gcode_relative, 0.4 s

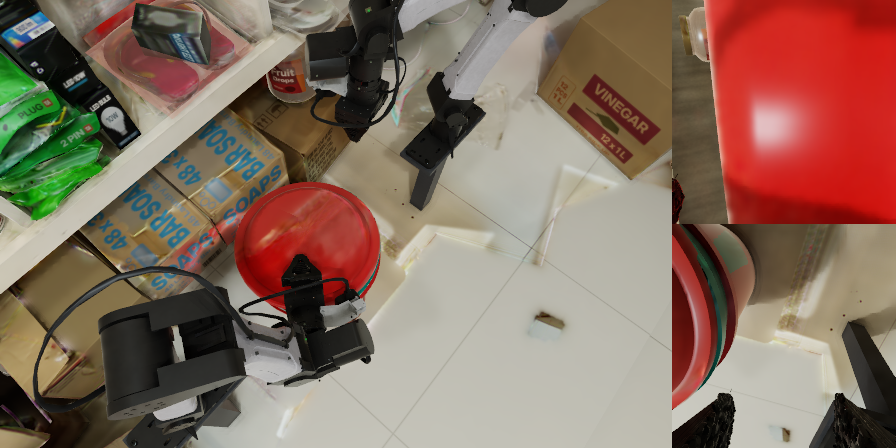R 107 -203 422, -5 9 -100, 25 -96 -9, 51. L 3 80 350, 69 -60 -41, -30 28 -91, 93. Camera -217 237 1163, 27 -31 -91, -75 -66 0

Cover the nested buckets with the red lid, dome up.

T1 G91 G1 X0.0 Y0.0 Z0.0 A0.0 B0.0 C0.0 S51.7
T2 G91 G1 X-17.5 Y17.2 Z8.1 A0.5 B0.7 C1.0 S93.7
